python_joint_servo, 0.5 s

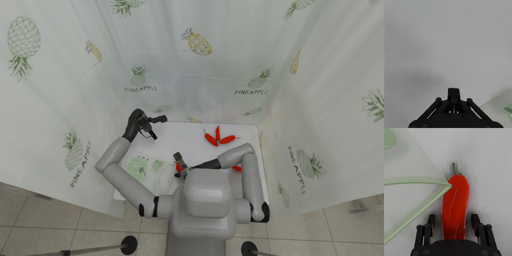R joints 81 3 -109 -111 136 5 -71, 268 127 25, 34 25 -91, 56 -83 -2, 60. L joints -87 56 94 -74 -26 53 -72, 480 317 92, 2 -19 -98, -80 -59 10, 0. Camera -104 46 1236, 51 2 -86, 4 -100 1
right.servo_j([1.407, 0.050, -1.907, -1.938, 2.375, 0.082, -1.244])
right.gripper.move(0.060)
left.servo_j([-1.527, 0.971, 1.640, -1.296, -0.460, 0.918, -1.254])
left.gripper.move(0.000)

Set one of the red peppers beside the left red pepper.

right.servo_j([1.393, 0.048, -1.926, -1.924, 2.354, 0.077, -1.228])
